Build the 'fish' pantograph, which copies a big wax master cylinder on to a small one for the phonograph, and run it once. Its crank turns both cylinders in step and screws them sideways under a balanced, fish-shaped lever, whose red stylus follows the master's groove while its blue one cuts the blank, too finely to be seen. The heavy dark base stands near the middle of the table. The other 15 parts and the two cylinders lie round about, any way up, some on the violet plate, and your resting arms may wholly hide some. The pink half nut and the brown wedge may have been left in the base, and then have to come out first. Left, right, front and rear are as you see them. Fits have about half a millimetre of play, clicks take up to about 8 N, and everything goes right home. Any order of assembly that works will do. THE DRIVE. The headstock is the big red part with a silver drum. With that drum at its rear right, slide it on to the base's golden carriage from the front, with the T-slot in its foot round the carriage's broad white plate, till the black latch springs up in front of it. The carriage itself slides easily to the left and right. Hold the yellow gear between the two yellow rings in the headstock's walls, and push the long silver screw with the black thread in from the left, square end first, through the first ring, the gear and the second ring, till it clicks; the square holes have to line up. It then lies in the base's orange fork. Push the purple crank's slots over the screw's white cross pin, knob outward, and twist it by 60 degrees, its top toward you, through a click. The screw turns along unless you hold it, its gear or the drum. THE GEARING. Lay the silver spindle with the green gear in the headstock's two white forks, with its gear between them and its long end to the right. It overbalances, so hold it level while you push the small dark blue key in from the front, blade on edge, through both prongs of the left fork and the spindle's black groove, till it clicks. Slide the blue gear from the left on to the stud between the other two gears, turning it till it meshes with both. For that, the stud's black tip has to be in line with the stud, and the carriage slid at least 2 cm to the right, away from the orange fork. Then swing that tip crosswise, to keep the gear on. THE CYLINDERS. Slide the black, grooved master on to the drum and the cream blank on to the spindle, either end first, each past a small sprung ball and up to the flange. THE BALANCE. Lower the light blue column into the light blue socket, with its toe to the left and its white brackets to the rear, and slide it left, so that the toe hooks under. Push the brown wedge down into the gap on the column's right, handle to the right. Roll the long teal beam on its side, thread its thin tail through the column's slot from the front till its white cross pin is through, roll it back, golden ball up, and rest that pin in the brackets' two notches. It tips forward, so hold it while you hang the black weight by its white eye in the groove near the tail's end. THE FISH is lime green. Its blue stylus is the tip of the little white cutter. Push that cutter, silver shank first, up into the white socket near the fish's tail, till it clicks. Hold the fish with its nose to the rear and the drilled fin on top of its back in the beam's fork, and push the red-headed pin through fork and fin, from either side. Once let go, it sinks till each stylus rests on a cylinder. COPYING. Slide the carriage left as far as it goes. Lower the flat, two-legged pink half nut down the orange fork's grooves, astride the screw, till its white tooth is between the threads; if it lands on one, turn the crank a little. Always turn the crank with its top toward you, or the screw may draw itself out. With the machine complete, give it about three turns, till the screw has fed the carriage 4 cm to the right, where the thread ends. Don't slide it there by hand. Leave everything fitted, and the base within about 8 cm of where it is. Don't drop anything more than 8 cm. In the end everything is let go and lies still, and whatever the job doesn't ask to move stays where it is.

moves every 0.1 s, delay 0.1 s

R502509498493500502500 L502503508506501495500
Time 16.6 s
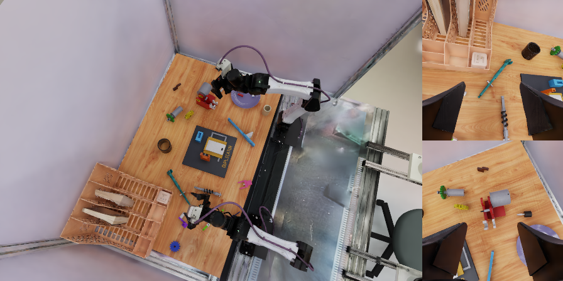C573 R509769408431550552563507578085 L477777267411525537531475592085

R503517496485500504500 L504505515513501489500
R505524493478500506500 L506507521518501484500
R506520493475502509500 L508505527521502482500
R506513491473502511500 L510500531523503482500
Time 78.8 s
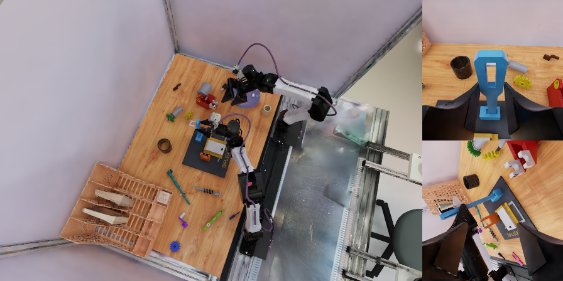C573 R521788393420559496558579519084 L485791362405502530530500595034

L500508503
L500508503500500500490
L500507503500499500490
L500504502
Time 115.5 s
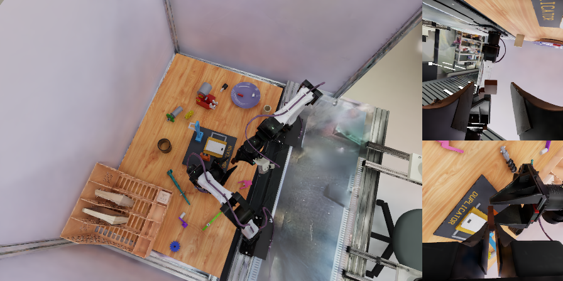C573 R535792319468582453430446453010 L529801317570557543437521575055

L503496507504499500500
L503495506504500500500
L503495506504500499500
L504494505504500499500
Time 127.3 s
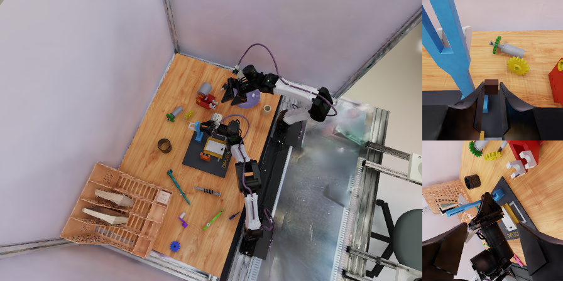C573 R521788393419558496557580520084 L488810370405502532532502595020

L499496500
L499498500
hold
hold
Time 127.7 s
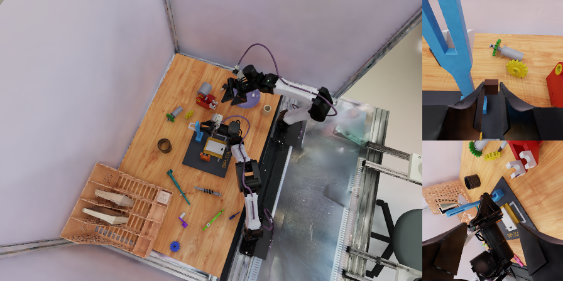C573 R521788393419558496557580519084 L488809370405500531531499595020

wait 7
L499504498
L498507496
L498509495
L498510495
L498512495
L498513495
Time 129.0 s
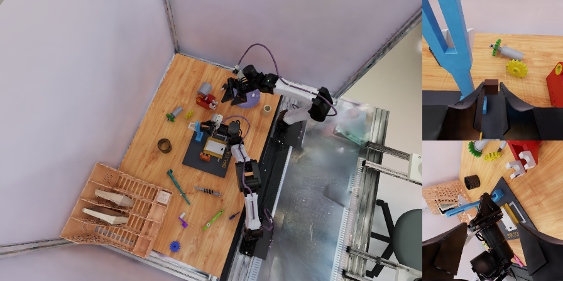C573 R521788393419558496557580519084 L488809370405500531531499595020

L499514495
L499512495
L498509495
L498508494
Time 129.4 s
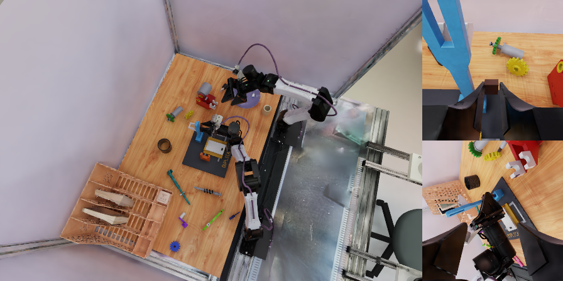C573 R521788393419558496557580519084 L488811370405500531531499595020

L498507494
L499507494
L499508494
L499506496
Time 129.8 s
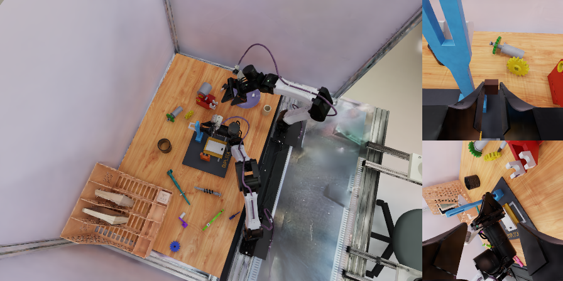C573 R521788393419558496557580519084 L488812370405500531531499595020

L499502498
hold
hold
L498500500499500501490
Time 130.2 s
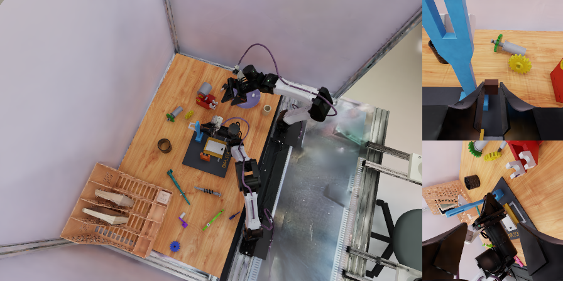C573 R521788393419559496557580519084 L488813369405500531531500595020

L497499499
L497499499
L497501499
L498501500
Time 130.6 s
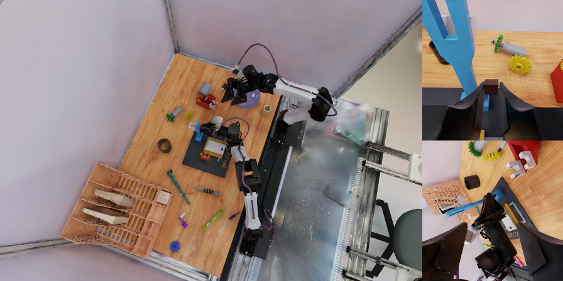C573 R521788393419559496557580519084 L488813369405499531531500595020

hold
hold
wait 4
L500503501
L500505501501501500490
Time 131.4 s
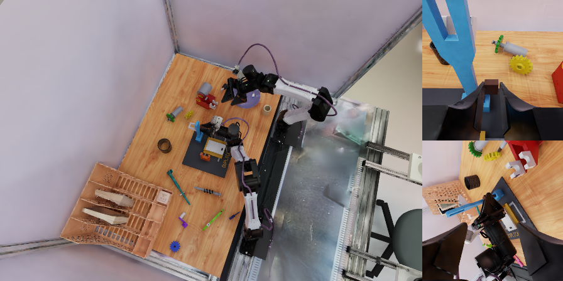C573 R521788393419559496557580519084 L487813369405499531531501595020

L500504500
hold
hold
hold
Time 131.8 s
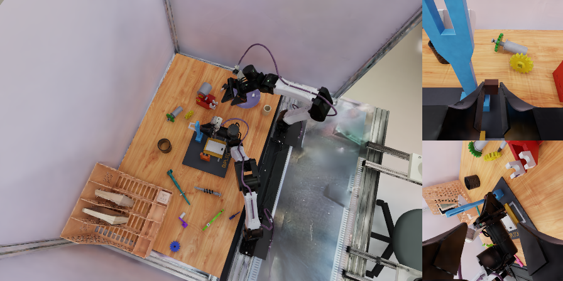C573 R521788393419559496557580519084 L487814369405499531531501595020

hold
hold
hold
hold
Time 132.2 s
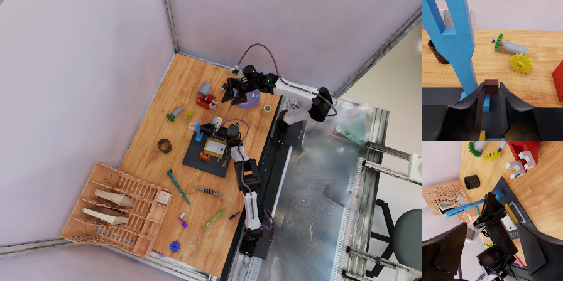C573 R521788393419559496557580519084 L487814369405499531531500595020

L500500501
L500502500
L500503501
L500505500
L500504500
L500505500
L500505500
L500505500
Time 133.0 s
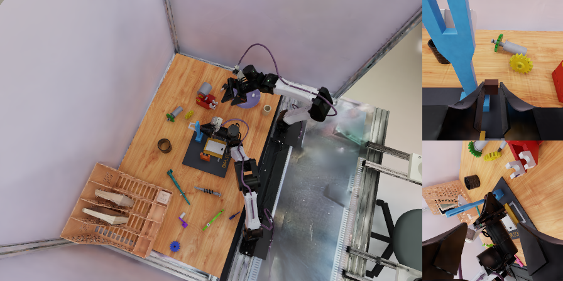C573 R521788393419559496557580519084 L487814369405499531532500595020

L500505500
L500505500
L500505500
L500504500
L500504501
L500505501
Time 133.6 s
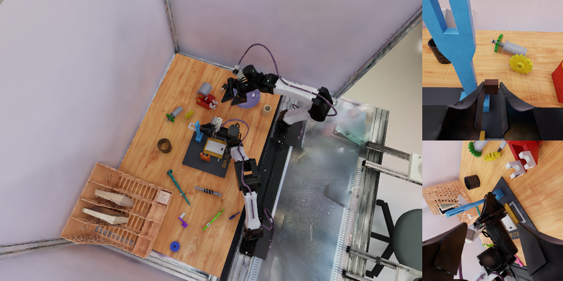C573 R521788393419559496557580519084 L487814369405498531531499595020

L500504501
L500504501
L500504501
L500504501
